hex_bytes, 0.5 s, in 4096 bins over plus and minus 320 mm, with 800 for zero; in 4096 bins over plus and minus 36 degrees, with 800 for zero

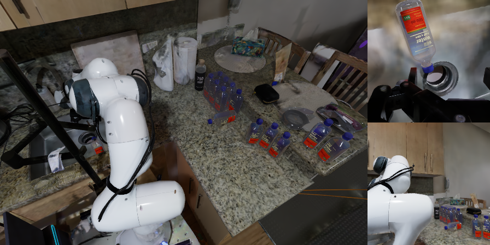R -551 845 682, -22 95 -20, -93 -27 -26, 87. Camera 897, 0 76 64, 100 0 0

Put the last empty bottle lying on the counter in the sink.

6CD3446B496761ECC9000
